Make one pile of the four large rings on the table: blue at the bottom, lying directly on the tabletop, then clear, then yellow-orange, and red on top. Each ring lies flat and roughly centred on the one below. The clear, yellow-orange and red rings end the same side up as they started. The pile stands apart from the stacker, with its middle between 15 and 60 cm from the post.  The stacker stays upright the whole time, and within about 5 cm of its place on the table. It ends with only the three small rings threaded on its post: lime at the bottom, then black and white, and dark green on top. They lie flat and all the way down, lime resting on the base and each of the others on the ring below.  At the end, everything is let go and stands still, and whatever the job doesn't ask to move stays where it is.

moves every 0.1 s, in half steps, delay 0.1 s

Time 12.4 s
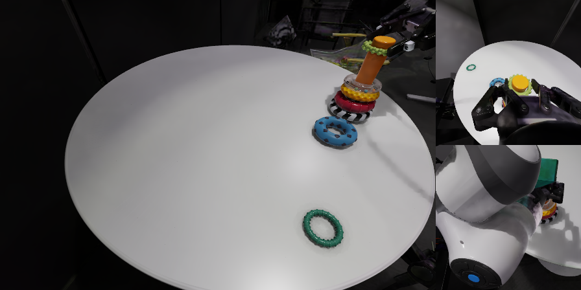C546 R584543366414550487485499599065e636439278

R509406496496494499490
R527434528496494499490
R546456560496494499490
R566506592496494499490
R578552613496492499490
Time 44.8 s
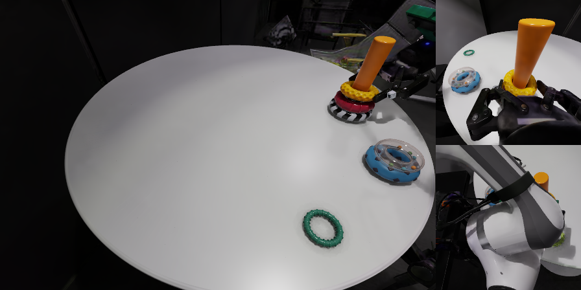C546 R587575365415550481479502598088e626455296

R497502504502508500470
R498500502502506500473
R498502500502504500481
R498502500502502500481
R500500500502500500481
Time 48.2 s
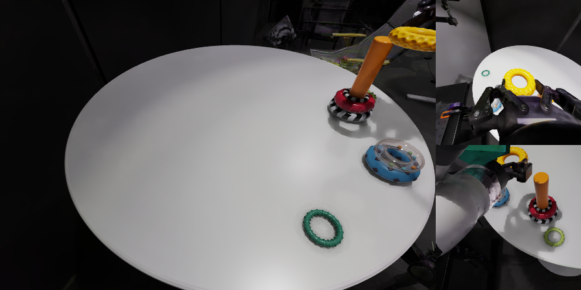C546 R585540339415550484482500598078e642430259

R499636396
R500630413
R504626425
R508610449
R511598465
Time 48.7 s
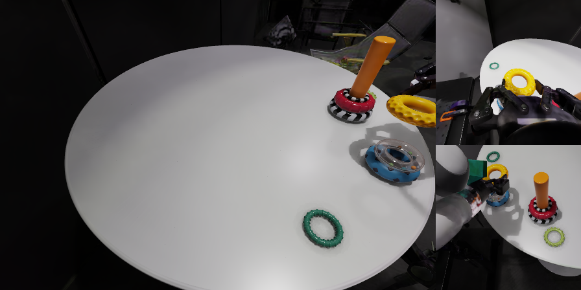C546 R585562320414549484482500598078e639431262

R514576480
R515558487
R511536496
R506520501
R503510507
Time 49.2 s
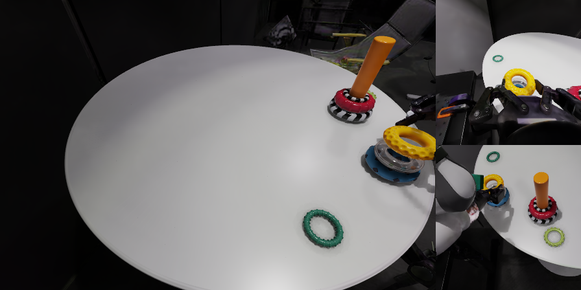C546 R587572316415550484482500598077e635434268

R502506509
R502504509
R502504509
R503504507
R503504507
R503504507
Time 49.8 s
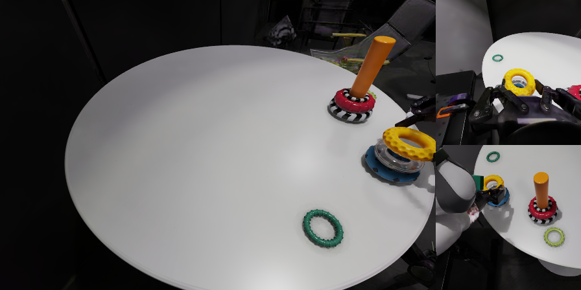C546 R587572316415550484482500598077e635434269

R501502506
R499500504
R498498502
R496496499
R496496499
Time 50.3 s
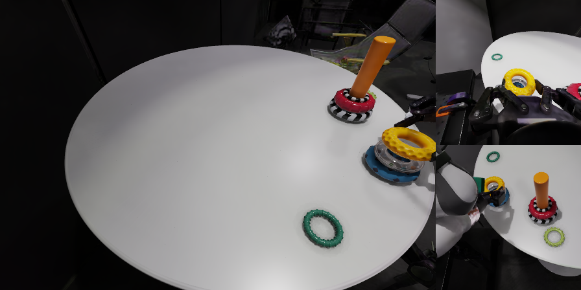C546 R587573317415550485482500598077e634435270

R498496500
hold
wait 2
R500506502
R497514504
R500518500
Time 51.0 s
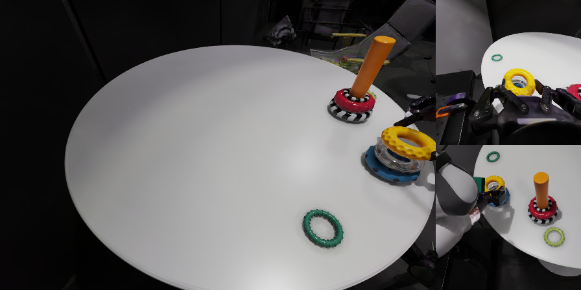C546 R587573317415550484482500598077e634435271

R503522496
R505518497
R504510499
R502504500
hold
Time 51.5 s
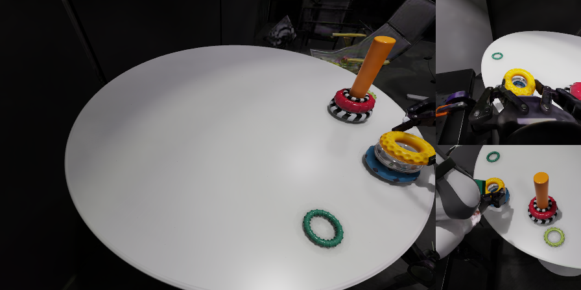C546 R588575316415550484482501598077e633436273

R500500502502500500514
R500500502502500500511
R500500502500500500511
hold
hold
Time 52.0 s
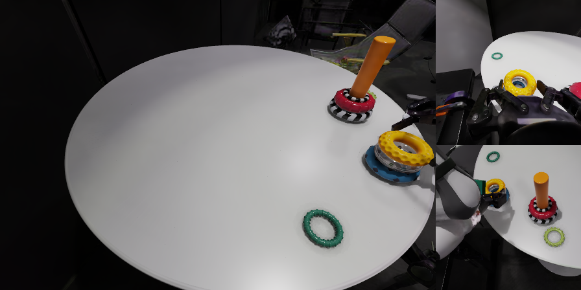C546 R587575317415550484482500598088e633436273

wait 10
R511494498
R523490498
R546476505
R565464510
R579456547
R580452580
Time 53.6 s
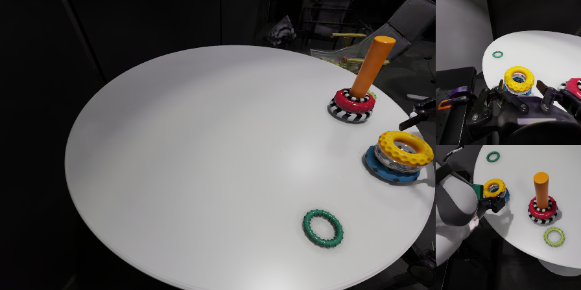C546 R595574319415550484482500598088e635436274

R564464622
R547484647
R521514659
R504538660495494495500
R490554647493494495500
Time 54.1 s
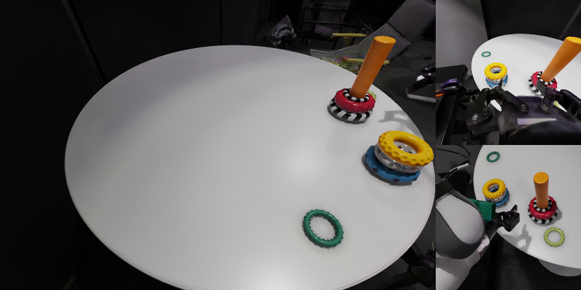C546 R603567345414549488484497599088e636441282

R482556637494494497500
R484548615494496499500
R488538597
R495524570
R498512553
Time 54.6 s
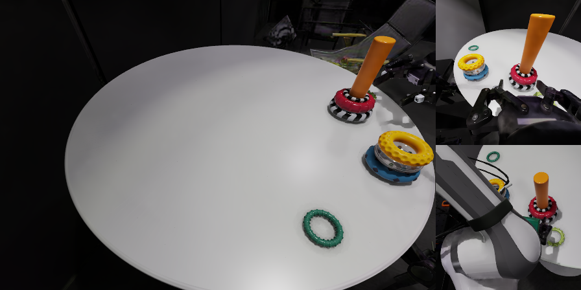C546 R601576364415550484481500598088e631454296

R498500532
R498494522
R495490515
R495488513
R496490511
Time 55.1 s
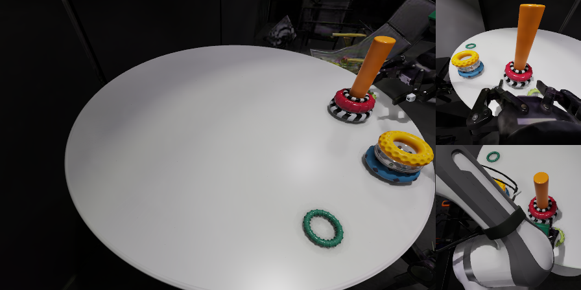C546 R601578366415550483481500598088e631457299

R496490509
R497492507
R497494506
R498494502
R500496500
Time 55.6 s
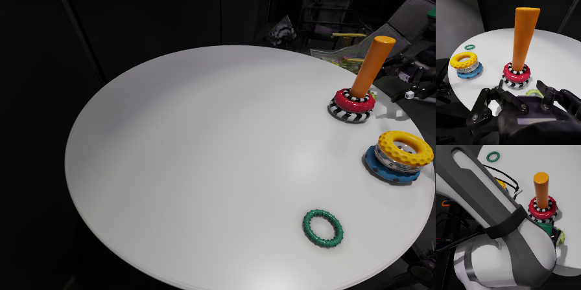C546 R601577368415550484482501598088e631457299

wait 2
R491498496
R481498494
R465498489
R454498487
R446498484
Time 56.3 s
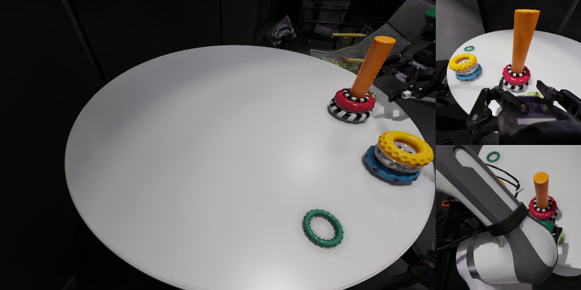C546 R597576368414548483481501598088e630457299

R440500483
R443502481503502493500
R446504482503502493500
R461506482503504493500
R474506485503504493500
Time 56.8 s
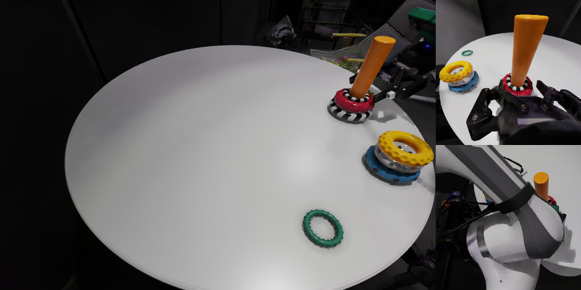C546 R586576366414547482480501598088e628457298

R490506488503504493500
R498506489501504492500
R501504492501504492500
R501506492503504493500
R501506492503504493500
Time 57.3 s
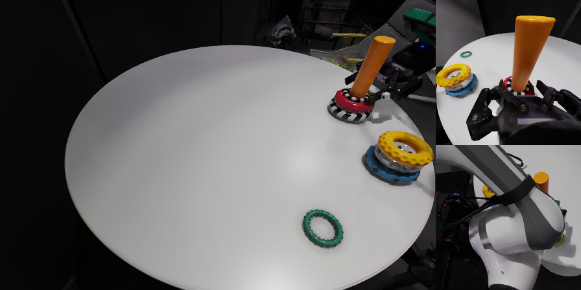C546 R584576366414547483481501598088e627456297

R502506490503502493500
R500504490503502494500
R500500492
R501500496
hold
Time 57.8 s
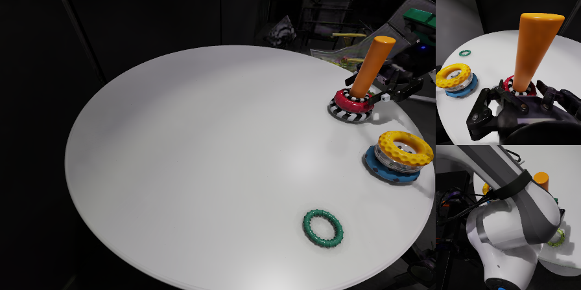C546 R584576364415550484482501598088e626454295

R506502503
R506502503
R504502503
hold
hold
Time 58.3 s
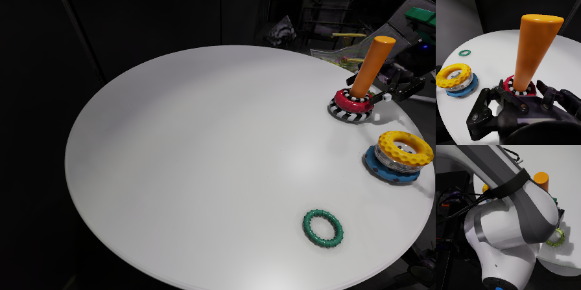C546 R585576364415550485483501599088e626454295

hold
hold
hold
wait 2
R500502500500498502460
R500502500500498502460
